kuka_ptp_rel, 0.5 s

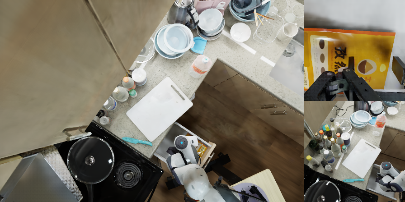R joints 25 53 -12 -120 20 160 58, 453 50 -103, -20 -12 -97, 84 49 -23, 57. Camera 702 173 1436, 7 -3 -100, -44 -90 0

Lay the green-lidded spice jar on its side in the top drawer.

PTP_REL {A1 0.03, A2 -0.15, A3 -0.01, A4 -0.08, A5 -0.07, A6 -0.04, A7 0.08}
GRIP(56.4)
